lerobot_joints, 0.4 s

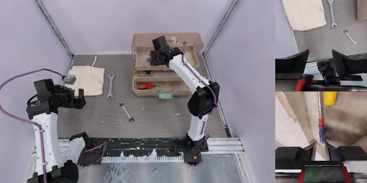R joints 25 112 109 -46 15 108, 488 -87 233, 68 4 -74, -74 -2 -68, 32. L joints 19 51 60 -63 18 23, 205 335 215, 64 -12 -76, -18 -98 0, 90. Camera -112 -5 864, 49 1 -87, 0 -100 -1
{"right_j1.pos": 25.3, "right_j2.pos": 111.6, "right_j3.pos": 108.6, "right_j4.pos": -46.4, "right_j5.pos": 15.1, "right_j6.pos": 107.7, "right_grip.pos": 35, "left_j1.pos": 18.7, "left_j2.pos": 50.5, "left_j3.pos": 60.2, "left_j4.pos": -62.6, "left_j5.pos": 18.1, "left_j6.pos": 23.2, "left_grip.pos": 100}

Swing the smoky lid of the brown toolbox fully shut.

{"right_j1.pos": 27.5, "right_j2.pos": 107.9, "right_j3.pos": 114.3, "right_j4.pos": -55.7, "right_j5.pos": 15.5, "right_j6.pos": 108.9, "right_grip.pos": 34, "left_j1.pos": 18.7, "left_j2.pos": 50.6, "left_j3.pos": 60.2, "left_j4.pos": -61.8, "left_j5.pos": 18.1, "left_j6.pos": 22.5, "left_grip.pos": 99}
